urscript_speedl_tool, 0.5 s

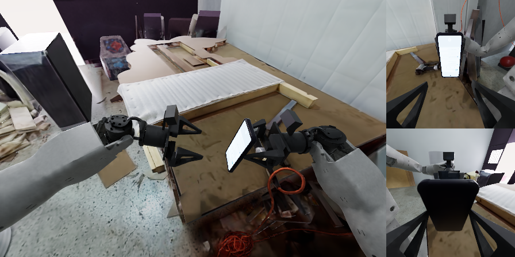R 148 317 265, -100 8 3, 2 -5 100, 82. L 15 320 268, 97 24 0, -2 5 -100, 89. Base. Camera 545, 0 70 72, 100 0 0

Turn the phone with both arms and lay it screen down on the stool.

speedl(in_tool([-0.017, -0.015, -0.120, -0.06, -0.35, -0.14]), a=5) # right
rq_move(61) # right
speedl(in_tool([-0.010, -0.005, -0.038, 0.04, 0.02, 0.25]), a=5) # left
rq_move(1) # left
set_base([0.000, 0.000, 0.000])
